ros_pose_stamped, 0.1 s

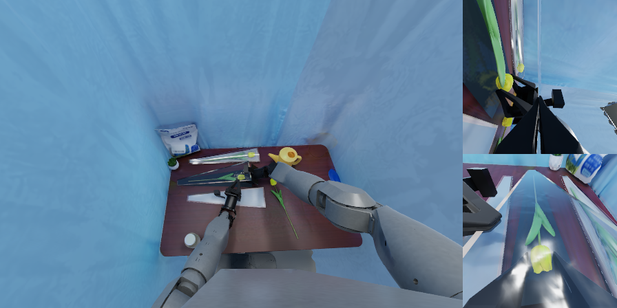R 563 2 23, 6 80 -60, 100 -3 6, 43. L 512 31 86, 95 -30 9, -2 24 97, 1. Base. Head 0 60. Camera 161 59 965, 51 0 -86, 0 -100 -1
right_pose: {position: {x: 0.5631, y: 0.0018, z: 0.0233}, orientation: {x: -0.633, y: -0.630, z: -0.341, w: 0.292}}
right_gripper: {position: 0.0425}
left_pose: {position: {x: 0.5121, y: 0.0310, z: 0.0863}, orientation: {x: 0.496, y: 0.457, z: 0.368, w: 0.640}}
left_gripper: {position: 0.0006}
base: {forward: 0.0000, left: 0.0000, turn_left: 0.000}
head: {pan: 0.000, tilt: 1.042}

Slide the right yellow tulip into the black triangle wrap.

right_pose: {position: {x: 0.5617, y: -0.0115, z: 0.0231}, orientation: {x: -0.632, y: -0.632, z: -0.339, w: 0.293}}
right_gripper: {position: 0.0429}
left_pose: {position: {x: 0.5127, y: 0.0291, z: 0.0854}, orientation: {x: 0.497, y: 0.455, z: 0.366, w: 0.642}}
left_gripper: {position: 0.0000}
base: {forward: -0.0001, left: -0.0001, turn_left: 0.000}
